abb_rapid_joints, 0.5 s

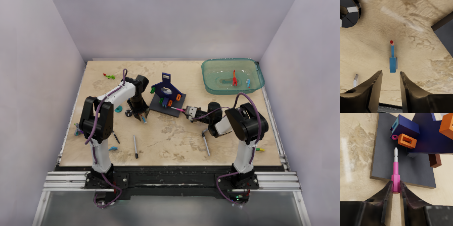R joints 20 112 32 63 -42 -44, 360 -66 45, 43 88 -22, 82 -27 51, 13. L joints -21 113 85 -59 -2 -50, 321 158 48, 3 2 -100, 47 -88 -1, 29. Camera -155 12 954, 48 0 -87, 0 -100 0
T_ROB_R: MoveAbsJ [20.5,111.6,32.2,62.6,-41.9,-43.6], vmax, fine, tool0;
T_ROB_R: g_MoveTo 12.5;
T_ROB_L: MoveAbsJ [-21.4,113.3,84.6,-59.5,-2.1,-49.5], vmax, fine, tool0;
T_ROB_L: g_MoveTo 29.1;

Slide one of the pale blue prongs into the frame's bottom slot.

T_ROB_R: g_MoveTo 0.0;
T_ROB_L: MoveAbsJ [-21.1,116.2,83.1,-55.6,-1.7,-49.7], vmax, fine, tool0;
T_ROB_L: g_MoveTo 28.2;
